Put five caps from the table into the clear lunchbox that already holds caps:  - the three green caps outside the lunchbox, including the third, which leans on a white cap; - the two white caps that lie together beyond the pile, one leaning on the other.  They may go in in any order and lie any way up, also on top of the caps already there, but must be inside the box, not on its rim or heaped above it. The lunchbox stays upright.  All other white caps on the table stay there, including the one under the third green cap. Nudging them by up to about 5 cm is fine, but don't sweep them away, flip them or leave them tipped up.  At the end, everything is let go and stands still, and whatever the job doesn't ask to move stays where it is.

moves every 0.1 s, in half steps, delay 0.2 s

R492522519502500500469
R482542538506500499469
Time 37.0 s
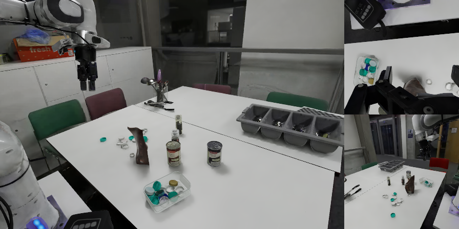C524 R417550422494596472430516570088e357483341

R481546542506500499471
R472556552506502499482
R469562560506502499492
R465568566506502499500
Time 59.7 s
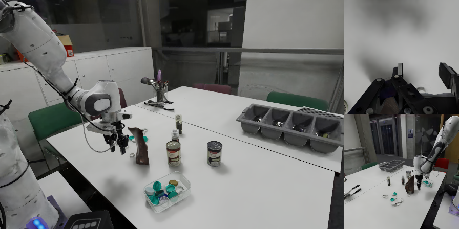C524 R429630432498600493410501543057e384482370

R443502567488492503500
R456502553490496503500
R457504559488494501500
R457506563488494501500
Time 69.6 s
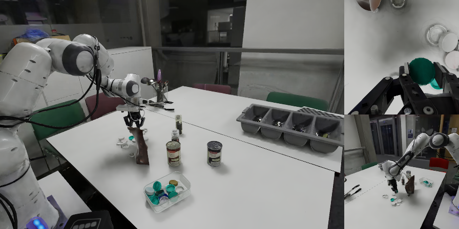C524 R435638492494597476404500527040e409512410

R414480454500514500490
R429480464500510500490
R427476460500510500490
R426474456502510500490
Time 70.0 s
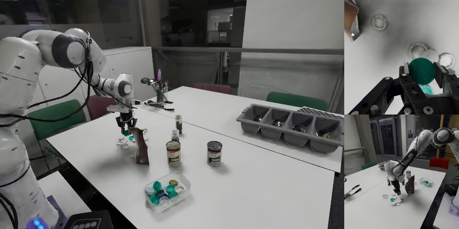C524 R425636486491597476406500533040e405505406

R420474449502512498490
R435476457502510498490
R443474444500510498490
R450472433500510498490
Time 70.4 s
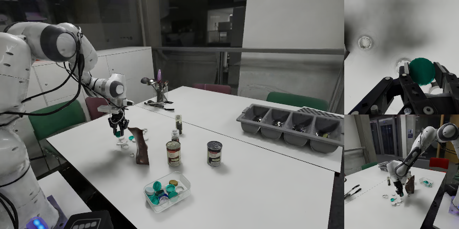C524 R416634481490597477408499538040e401500402

R453470421502512498490
R463474438502510498490
R480472430502510498490
R495472422502510500490
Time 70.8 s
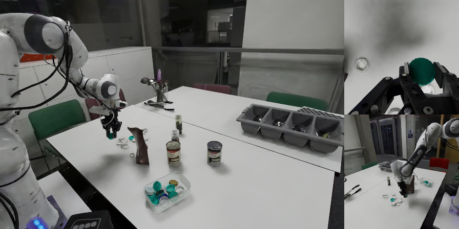C524 R408632473488597477410500544040e396494396

R506472411502512500490
R508476429502508500490
R518478429502506500490
R528478430504506500490
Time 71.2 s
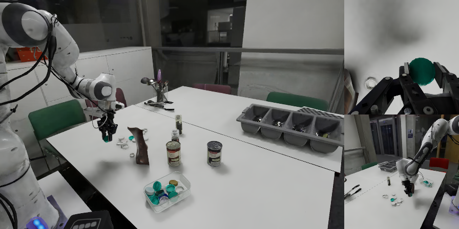C524 R407629460487597477415501552040e391488387

R537480423504506500490
R535482438
R539482437502504500490
R545482438502504502490
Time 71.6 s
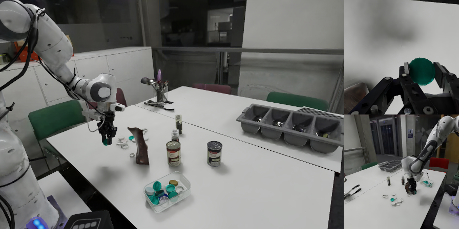C524 R410627451486597478418501558040e388485381

R553482434502506502490
R544484447
R548486446502504502490
R550486446502504502490
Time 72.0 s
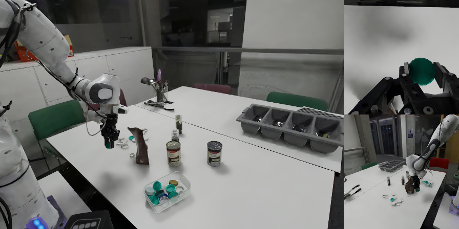C524 R416626440485597479422501563040e385483375

R557486439502506502490
R549488452
R553488452502502500490
R557490449502502500490
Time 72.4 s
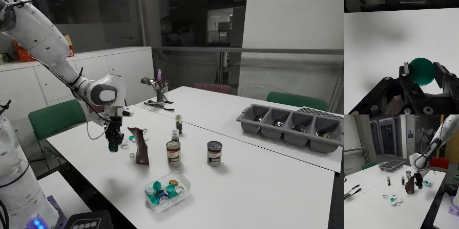C524 R424625431483597481426501568040e384482371

R566490444500504500490
R557492453
R563494452500502500490
R569496450498502498490
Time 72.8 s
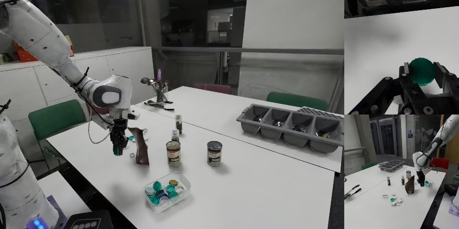C524 R432624423482597483431500573040e384481368

R578498443498502498490
R567498454
R574502457498500498490
R582504460498500498490
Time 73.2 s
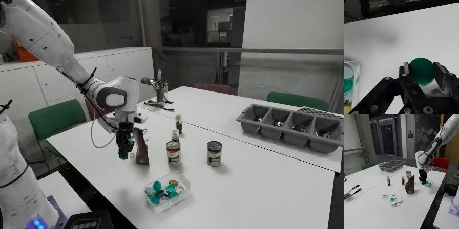C524 R441624415480597485437499578040e386481366

R594508459496502500490
R583510468
R589516472496500500490
R594522473496502502490
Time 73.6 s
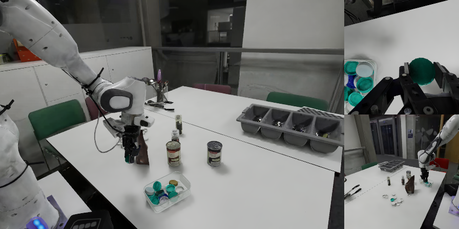C524 R449623409480597487442499581040e388481365

R605524472496502502490
R590522478
R594528479494500503490
R599532483494500503490
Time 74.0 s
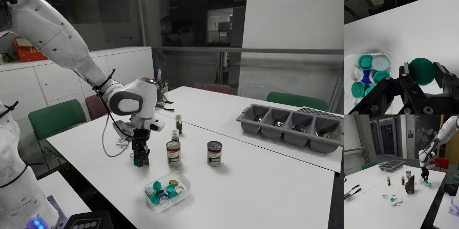C524 R461625403480597489448499585040e395483367

R609534483494502503490
R593530487
R595534487496500502490
R597536487496502502490
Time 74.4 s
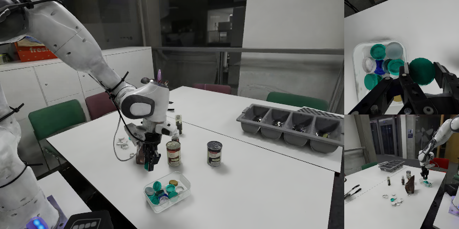C524 R472627400479597490453499588040e403486369

R605538488496504504490
R588534492
R586542494497504506490
R580548495499506506490
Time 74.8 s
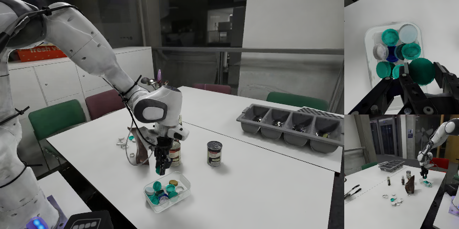C524 R484631397480597490458500591040e411490372

R578548497499506506490
R566554498499506508490
R555554502499504508490
R541552505499502508490
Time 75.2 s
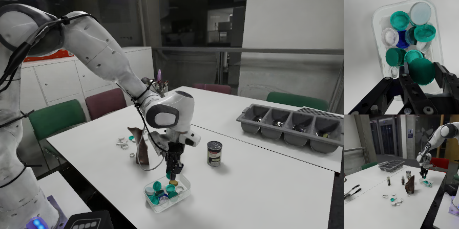C524 R494636395480598491463501593040e419495374

R533544506499500506490
R527534509
R523530509
R519528510
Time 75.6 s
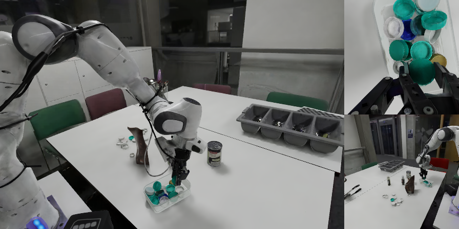C524 R498642394478597491466501594040e425500376

R517530508
R515532508
R515532508
R517528510
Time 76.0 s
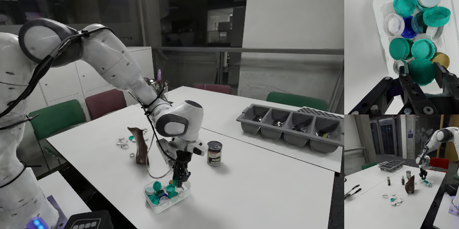C524 R499644394478597491466501594040e427502376

R517522510
R517518510
R515514510
R515514510
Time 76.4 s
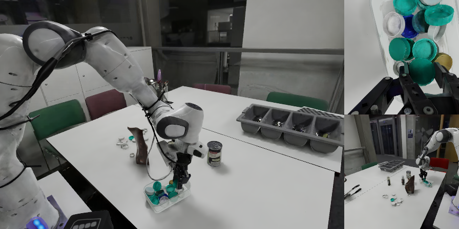C524 R499647394477597490466501594040e428503377

R511512509
R507510507
R503506506
hold
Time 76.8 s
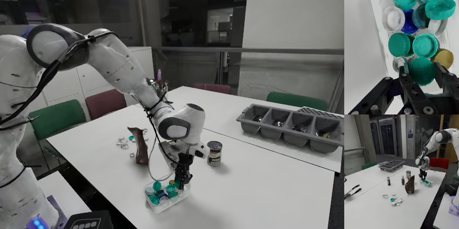C524 R501648395478597490466501594040e429505377

R498496500
R496494496
R494494497
R494494497
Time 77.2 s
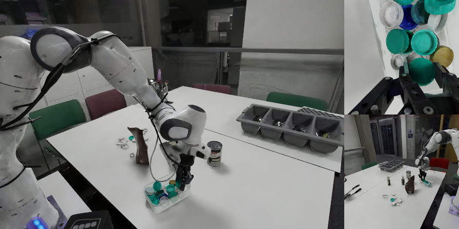C524 R501649395477597491465501594040e431506377

R494494497
R496494498
R498494498
R498494498
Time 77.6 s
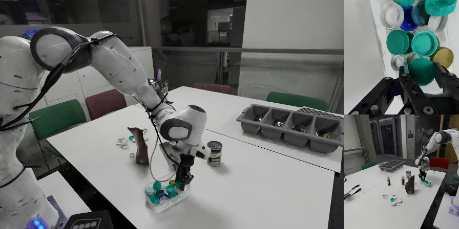C524 R501649395477597491465500594040e431506377

R498494498
R498496498
R498498498
hold
hold
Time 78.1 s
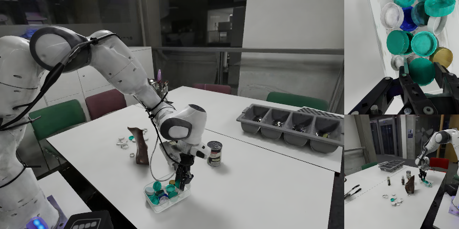C524 R501648395477597491465500594040e431506377

R498500498
R498500498500500500514
R498500498500500500509
R498500498500500500509
hold
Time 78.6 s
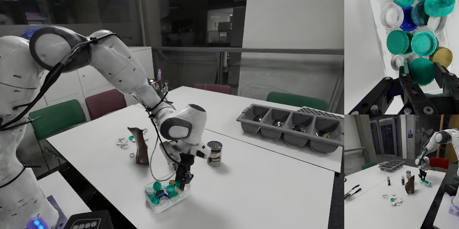C524 R501648395477597491465500594043e430505377

hold
hold
hold
hold
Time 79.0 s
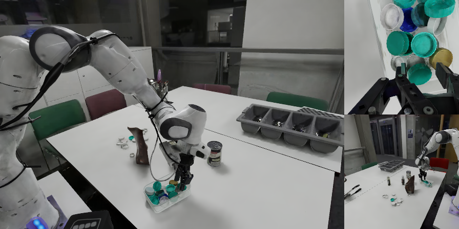C524 R501648395476597491465500594049e430505377

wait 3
R494468501
R486436502
R460424505500502498500
R434424508500506498500
R412434508500510496500
R425456509498510496500
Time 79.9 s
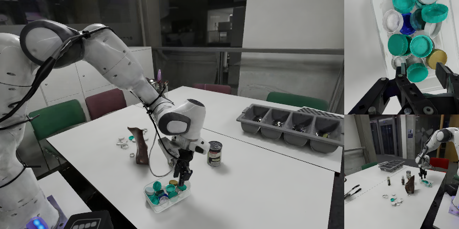C524 R500643395477597491464500593049e428502376

R419470511498512496500
R417480514499514494500
R409486515499514492500
R429490514499512492500
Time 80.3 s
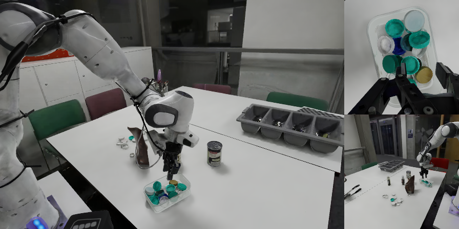C524 R488634396476597492467500594049e417493373

R425488517501514490500
R424486519501514490500
R414486522501516490500
R432488520501514490500
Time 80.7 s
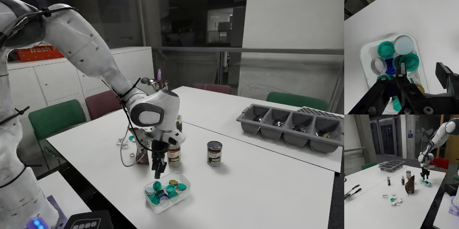C524 R476633397477597492470501595049e409489371

R429488526503514490508
R427488533503516490508
R418490540503518490506
R434492536503516492500
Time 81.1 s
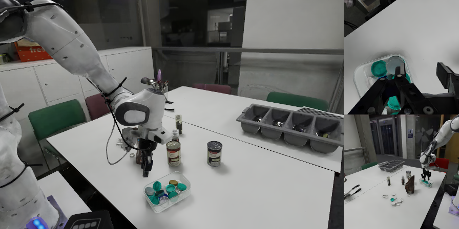C524 R466632398479597492473502596051e401485369

R433492546505516491500
R432492552505516491500
R425494561505518491500
R442496553505516493500
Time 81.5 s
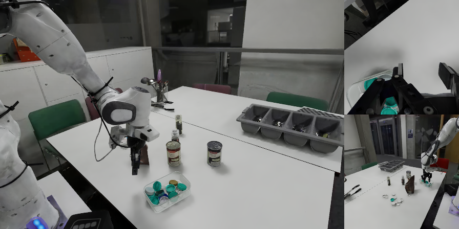C524 R455631401481598492476503597057e394483366

R443496561505516493500
R443498567505518491500
R436500576505520491500
R447500566505516493500
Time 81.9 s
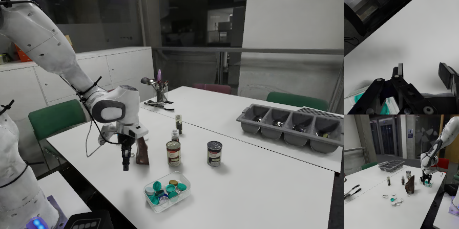C524 R444630407483598493480504598057e388481365

R450502570505516493500
R452502576505518493500
R446504587505520493500
R456504574506518495500
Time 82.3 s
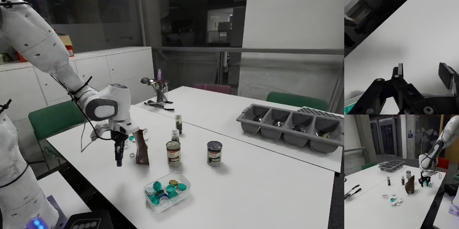C524 R435631416486599493485504599057e384481366

R457506579506516495500
R458510585506518497500
R455512598506518497500
R464514587506516497500
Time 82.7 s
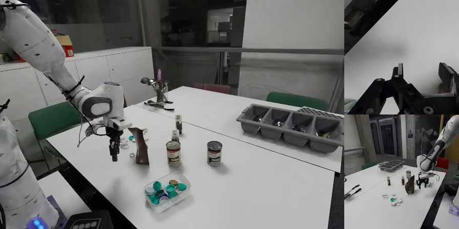C524 R429630424488599494488504599057e383481367

R467516594506518499500
R467518600506518499500
R467520613504518500500
R473520598504516500500
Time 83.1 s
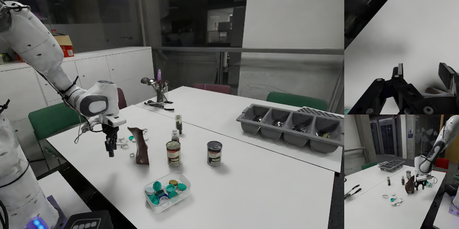C524 R423631433491599496492504600057e382481370

R477522601502516500500
R482524607502516498500
R483524617502516498500
R485522600504514498500
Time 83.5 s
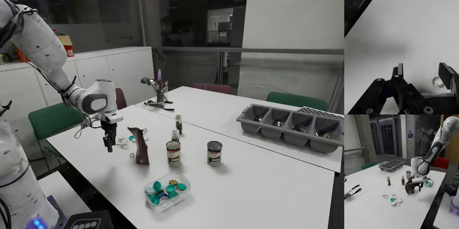C524 R418632445492600497498503600057e385483375

R490524604504514500500
R496526609502516498500
R500526621502516498500
R500526603502514500500
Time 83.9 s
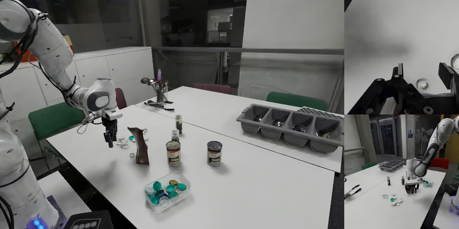C524 R416633456494600498502502600057e389485381

R508528602500514500500
R518528601500516498500
R525528610498518498500
R518526590498514498500
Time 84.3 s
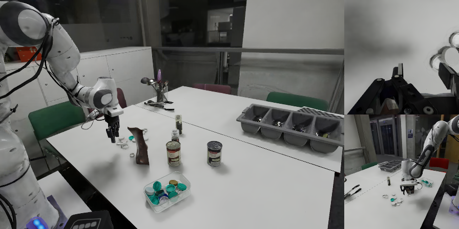C524 R416634469496600500506500600057e393489388

R521528592496514498500
R525528596496514498500
R530528605496516498500
R526528588496514498500
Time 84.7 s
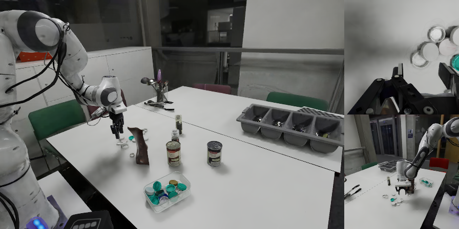C524 R418635480497600501510499599057e396493394

R526534588496514498500
R524538584496514498500
R524538582496514496500
R521536576496514496500
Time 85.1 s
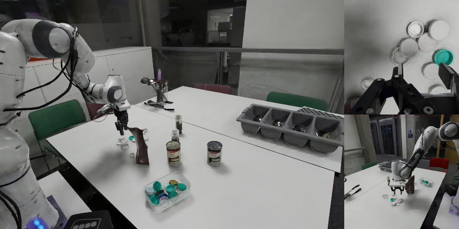C524 R422636492498600501515499599057e399499401

R518534566496512496500
R514536555496510498500
R511538543498508498500
R508540533498506498500
